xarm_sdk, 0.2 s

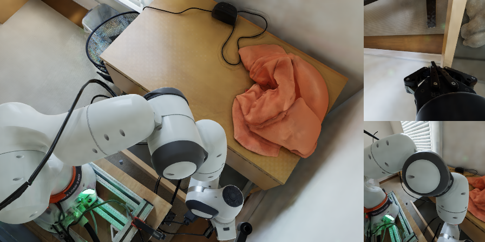R 139 -463 -288, -31 -7 -95, 95 -6 -31, 0. Camera 98 -351 938, 27 19 -94, 57 -82 0
arm.set_servo_cartesian([138.9, -462.7, -287.7, -161.9, 4.6, 88.0])
arm.set_gripper_position(1)

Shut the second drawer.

arm.set_servo_cartesian([139.1, -464.3, -288.6, -161.9, 4.7, 88.1])
arm.set_gripper_position(0)
